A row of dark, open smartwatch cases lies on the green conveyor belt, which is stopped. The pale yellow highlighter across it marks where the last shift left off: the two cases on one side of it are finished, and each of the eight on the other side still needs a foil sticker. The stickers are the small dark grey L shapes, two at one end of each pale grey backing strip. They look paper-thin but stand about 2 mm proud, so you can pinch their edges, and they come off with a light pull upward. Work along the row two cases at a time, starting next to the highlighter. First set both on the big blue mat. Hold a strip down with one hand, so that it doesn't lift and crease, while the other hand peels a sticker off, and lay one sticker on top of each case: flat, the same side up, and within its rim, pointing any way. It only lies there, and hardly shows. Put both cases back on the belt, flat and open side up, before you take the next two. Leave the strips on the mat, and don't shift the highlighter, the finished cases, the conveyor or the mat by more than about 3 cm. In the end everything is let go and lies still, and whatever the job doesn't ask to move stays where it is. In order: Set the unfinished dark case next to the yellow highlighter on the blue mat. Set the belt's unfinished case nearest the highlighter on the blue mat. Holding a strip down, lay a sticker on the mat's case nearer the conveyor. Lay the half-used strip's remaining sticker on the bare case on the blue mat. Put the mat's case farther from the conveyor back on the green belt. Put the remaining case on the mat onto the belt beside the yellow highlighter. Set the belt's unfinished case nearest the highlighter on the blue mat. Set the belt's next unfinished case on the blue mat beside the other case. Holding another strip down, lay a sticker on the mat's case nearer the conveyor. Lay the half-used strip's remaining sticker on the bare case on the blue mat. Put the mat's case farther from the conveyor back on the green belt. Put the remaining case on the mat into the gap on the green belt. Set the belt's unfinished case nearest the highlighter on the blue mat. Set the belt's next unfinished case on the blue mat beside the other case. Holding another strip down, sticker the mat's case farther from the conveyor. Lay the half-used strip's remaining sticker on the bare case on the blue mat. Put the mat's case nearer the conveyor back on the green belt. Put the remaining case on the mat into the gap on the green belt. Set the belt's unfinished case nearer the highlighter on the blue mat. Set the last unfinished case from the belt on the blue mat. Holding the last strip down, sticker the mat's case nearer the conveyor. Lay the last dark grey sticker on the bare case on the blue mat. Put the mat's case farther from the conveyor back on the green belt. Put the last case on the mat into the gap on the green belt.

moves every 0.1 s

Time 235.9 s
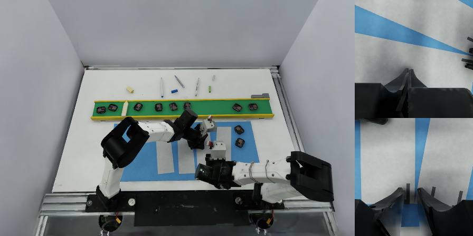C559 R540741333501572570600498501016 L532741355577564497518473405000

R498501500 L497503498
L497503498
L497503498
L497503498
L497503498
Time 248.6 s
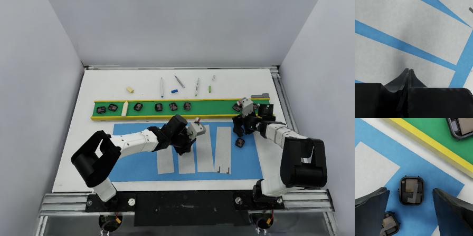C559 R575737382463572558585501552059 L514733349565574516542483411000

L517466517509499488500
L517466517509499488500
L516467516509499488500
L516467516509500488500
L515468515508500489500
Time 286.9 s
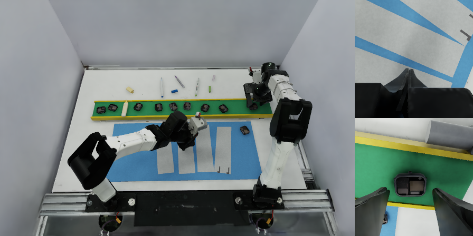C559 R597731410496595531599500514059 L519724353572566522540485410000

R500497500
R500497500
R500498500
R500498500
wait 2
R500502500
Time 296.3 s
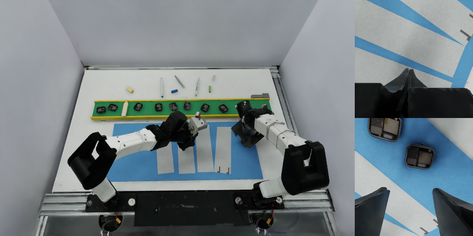C559 R574730359527593524561503421055 L519724353572566522540485410000

R484488469507481485479
R485489472509481485487
R486489474511481486478 L504500500500501500500
R487490476512482487486 L508500501499502500500
R488490480513484488481 L522500506498506499500
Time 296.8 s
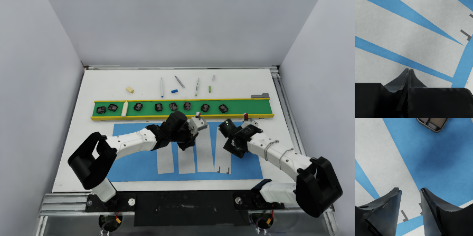C559 R564730348525589538583501444026 L519725353572566521540485410000

R490490484514486490490 L536499510497510499500
R494490489513490491493 L541498509496512498500
R496489491513492493500 L542499504495514499500
R495489493514493494500 L542501499495515500500
R494490492514492495500 L546502497494517500500
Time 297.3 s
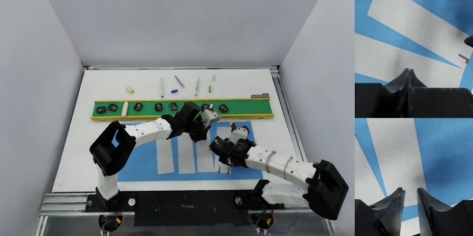C559 R556731339520584551594499465016 L533724360575565513532481407000

R497490496513495495500 L537503493495515501500
R497490497513495496500 L534510491494515502500
R496491497514495497500 L532515492494515502500
R493492494514492497500 L538518495493515502500
R493496496514494498500 L530526486494514502500
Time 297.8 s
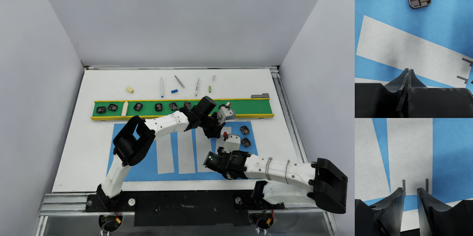C559 R550732332513579560598497483016 L550728363576564498518476405000

R496498501513497499500 L518529477495511502500
R499501504512500500500 L508527471496509502500
R501499507511501500500 L506520476497507501500
R501499508510502500500 L503520481498506500500
R501498510509503500500 L501522485498504500500
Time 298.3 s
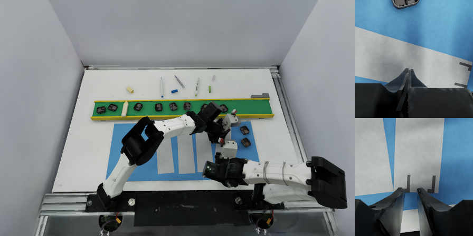C559 R549736330509576564599498488016 L554735358575566492512474404000

R502499510509503500500 L499522486498504500500
R503498510508503500500 L500520487499504500500
R503497510508503500500 L502517487499504500500
R502496510508503500500 L502516486499503500500
R503495509508503499500 L501514487499503500500
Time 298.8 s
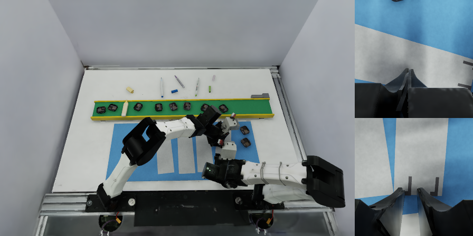C559 R548739330508576564599499488016 L554739356575565491511474404000

R504496509508503499500 L500515489498503500500
R504495509508503499500 L500515491
R504494509508503499500 L501513492
R503492509508503499500 L500512492
R503491509508503499500 L499510491498502501500
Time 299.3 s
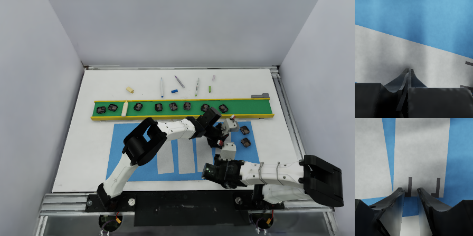C559 R548740330508576564599499488016 L554741356575565491511474404000

R504491509508503499500 L499509491
R504490509508503499500 L499509491
R505491508507503499500 L499509491
R504492507505502498500 L499508492
R504494505504502498500 L499507492
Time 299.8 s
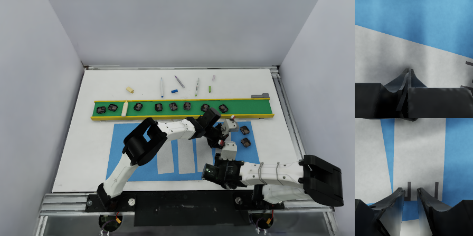C559 R549739332510572568599499486016 L554741356576565491510474404000

R502495503 L499507493
R500496501 L498507493
R498497500 L498507493
R496498500 L498507494
R496498500 L498507494
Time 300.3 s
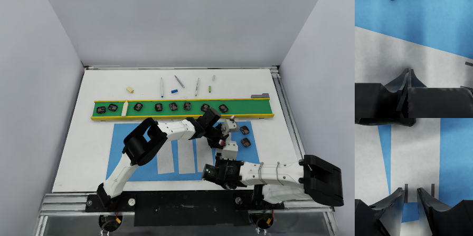C559 R550738333512571570599498485016 L554741355576564490510474404000

R497500500 L498507494
L498506495
L498506495
L498506495
L498506495
L498506495
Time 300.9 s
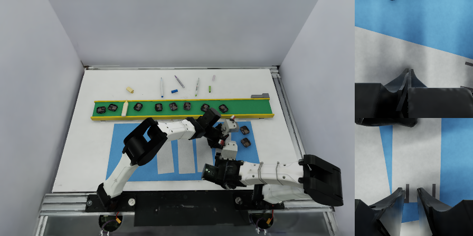C559 R549738333512571570599498485016 L554741355576564490510474404000

L498506495
L498506495
L498506495
L498506495
L498506495
R498502499499499501500 L498506495
R497504499 L498506495
R497507499499498501500 L498506495
R497510498 L498506495
R499509498 L498506495
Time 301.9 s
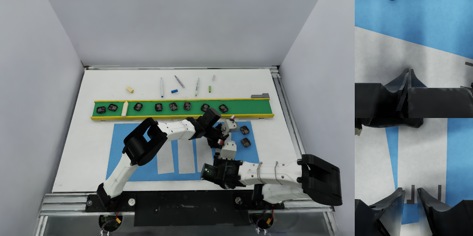C559 R547738333510570570599501485016 L554741355576564490510474404000

R502511497498498498500 L498506495
R505511496498498498500 L498506495
R506511496498498497500 L498506495
R507510496498498497500 L498506495
R507508496498498497500 L498506495
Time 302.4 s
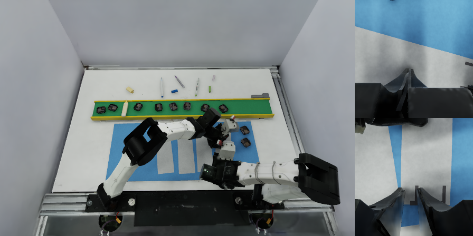C559 R546740334509570571599502485016 L554741355576564490510474404000

R507508496498498497500 L498506495
R508508495498498497500 L498506495
R508507496498498497500 L497506495
R507506496498499497500 L498506495
R503503497 L498506495
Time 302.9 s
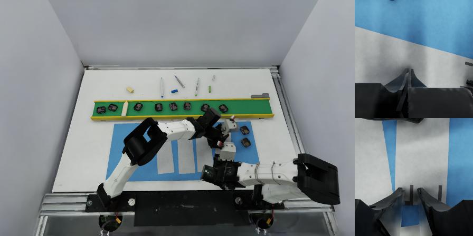C559 R548741333510571570599500487016 L554741355576564490510474404000

L498506495
L498506495
L498506495
L498506495
L497506495
R501504500 L497506495
R501507500 L498506495
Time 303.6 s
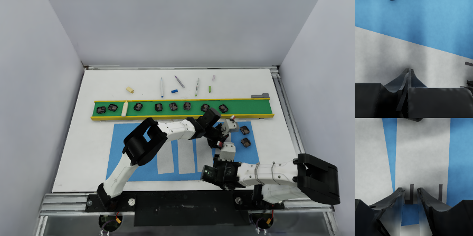C559 R548741332509571570599500487016 L554741355576564490510474404000

R501507500 L498506495
R501506500 L497506495
R502506500500500499484 L497506495
R502506500500500499484 L498506495
R502506499499500499491 L497506495
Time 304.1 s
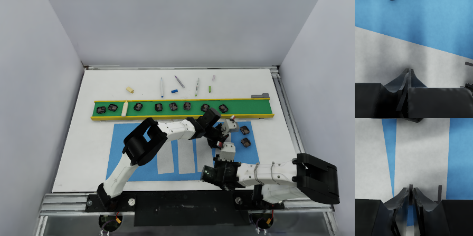C559 R548742333510571570599499487003 L554741355576564490510474404000

R501506499 L497506495
R501506499 L498506495
R501506499 L497506495
R501504499 L497506495
R501502499 L498506495
R501499499 L498506495
R501495499 L497506495
R500491499 L497506495
R500486499 L497506495
R501472500 L497506495
R501459501 L497506495
R510455507500499501498 L498506495
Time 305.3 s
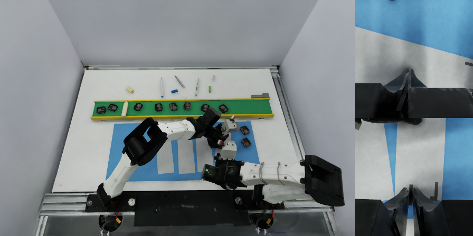C559 R548736332508571570599500488003 L554741355576564490510474404000

R522459513500498500498 L497506495
R538474517500496498498 L497506496
R544485520500494496498 L498506496
R545496519499491495498 L497506495
R529499514498491495498 L498506496
